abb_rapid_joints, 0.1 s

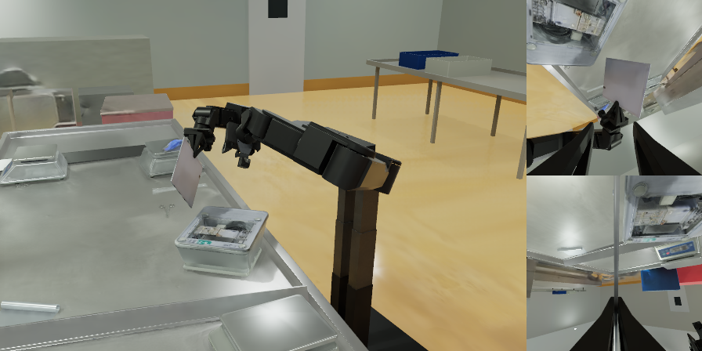R joints -85 85 67 -113 77 -15 -59, 489 -308 322, 51 54 -66, -71 70 3, 4. L joints 114 -35 -85 100 -84 33 50, 490 -7 414, 16 -71 -69, 91 -16 38, 39. Torso joints 120. Base. Camera 1082 1245 843, -46 -82 -34, -87 49 0
T_ROB_R: MoveAbsJ [-85.2,84.6,67.3,-113.1,77.1,-14.6,-59.2], vmax, fine, tool0;
T_ROB_R: g_MoveTo 3.6;
T_ROB_L: MoveAbsJ [114.0,-34.8,-85.4,100.4,-84.4,33.4,50.1], vmax, fine, tool0;
T_ROB_L: g_MoveTo 39.4;
Set_torso [120.0];
Set_base [0.0,0.0,0.0];

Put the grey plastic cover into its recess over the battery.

T_ROB_R: MoveAbsJ [-85.1,79.3,63.3,-115.1,81.4,-14.2,-64.5], vmax, fine, tool0;
T_ROB_R: g_MoveTo 0.0;
T_ROB_L: g_MoveTo 40.0;
